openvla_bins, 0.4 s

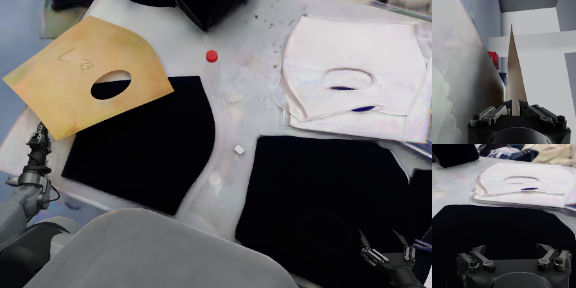R 451 245 816, -2 -57 82, 100 -5 -1, 89. L -609 -81 1027, -6 -92 38, 6 -38 -92, 13. Camera 1021, 0 -33 -94

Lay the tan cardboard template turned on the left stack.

128 128 128 128 128 128 255 126 128 128 128 130 116 0
